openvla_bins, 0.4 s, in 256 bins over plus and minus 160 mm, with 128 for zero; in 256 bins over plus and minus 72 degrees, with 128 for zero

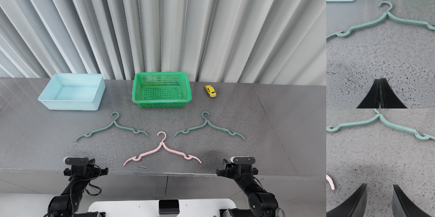R 288 235 702, -7 -24 97, 100 -1 6, 29. L -301 229 681, -4 -28 96, 100 -1 4, 0. Camera 788, 2 -63 -78

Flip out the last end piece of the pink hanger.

127 128 128 128 128 127 78 128 128 128 128 128 128 0
